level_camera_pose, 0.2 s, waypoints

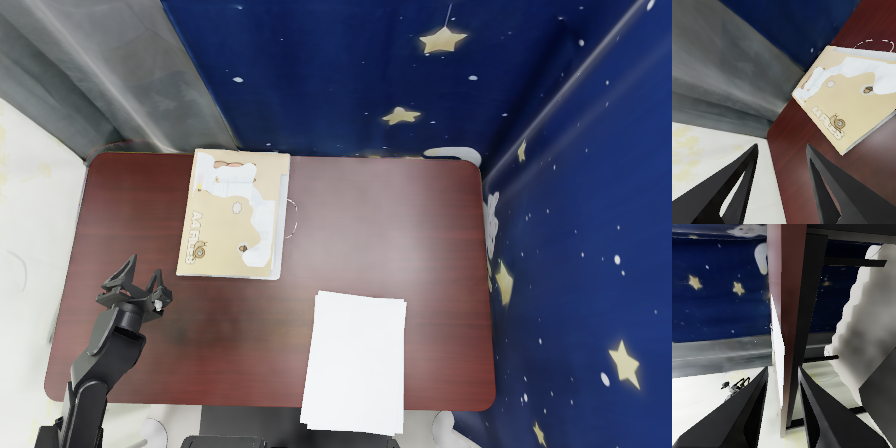R 122 1072 -187, -13 17 98, 2 99 -16, 35. L -369 879 162, 5 38 93, 55 76 -34, 55. Camera 1078, 0 96 27, 100 0 0
R531768203487517598502599484035 L408720291505538593555576466055

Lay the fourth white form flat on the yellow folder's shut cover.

R530767205487515598502599485025 L408720291505538593555576466056
